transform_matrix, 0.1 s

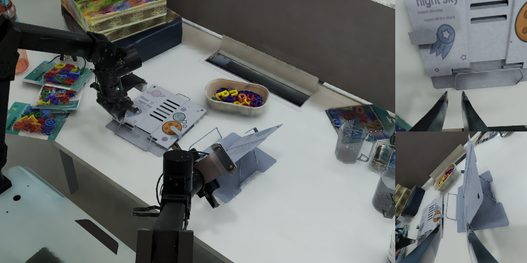R 307 -150 134, 90 21 -39, -8 -78 -62, 35. L 351 193 51, 9 -2 -100, -7 -100 1, 20. Camera -370 -648 1054, 57 44 -70, 62 -79 1
right matrix: 0.436 -0.082 0.896 0.307 -0.585 -0.782 0.214 -0.150 0.683 -0.618 -0.389 0.134; gripper: 0.035
left matrix: 0.993 -0.074 0.090 0.351 -0.073 -0.997 -0.017 0.193 0.091 0.010 -0.996 0.051; gripper: 0.020

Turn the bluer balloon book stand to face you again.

right matrix: 0.503 -0.131 0.854 0.318 -0.513 -0.841 0.173 -0.127 0.695 -0.526 -0.490 0.127; gripper: 0.036
left matrix: 0.993 -0.075 0.090 0.351 -0.074 -0.997 -0.016 0.193 0.091 0.010 -0.996 0.051
